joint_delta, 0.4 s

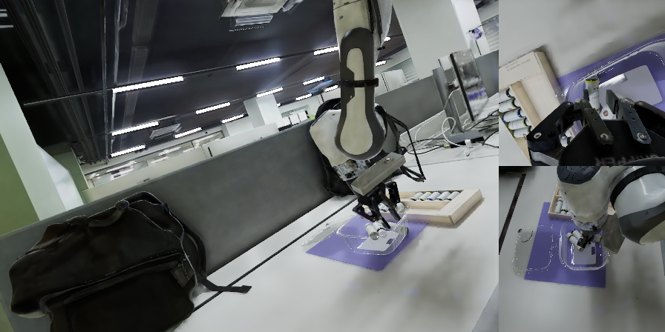R joints 5 30 -6 -129 -21 150 45, 495 -43 47, -12 -24 -96, 44 86 -27, 29. Camera 70 572 362, 85 -52 -5, -50 -79 -37

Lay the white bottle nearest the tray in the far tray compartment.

R499491496482497516485499
